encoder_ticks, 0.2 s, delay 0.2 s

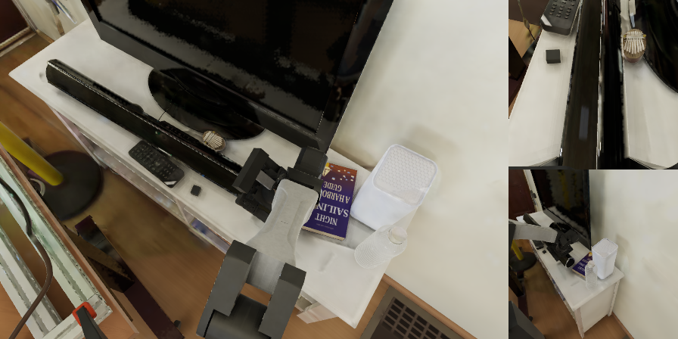R joints 12 121 87 -42 -42 -83, 418 172 37, 4 70 -72, 98 12 17, 74. Camera 145 20 777, 38 25 -89, 58 -81 2
2183,3427,3041,1570,1566,1100,74

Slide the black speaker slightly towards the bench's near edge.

2201,3477,3194,1398,1569,1170,74
